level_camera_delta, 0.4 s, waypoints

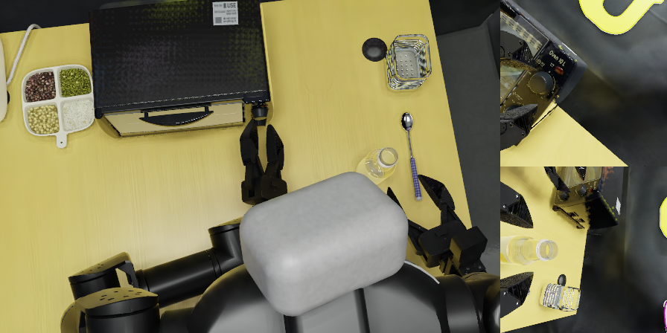R 295 1127 169, -34 42 84, 93 0 37, 59. L 23 1202 301, -4 9 100, 68 73 -4, 47. Camera 1339, 0 98 18, 100 0 0

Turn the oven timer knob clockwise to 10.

R500500500500500500501 L497522496489494450501
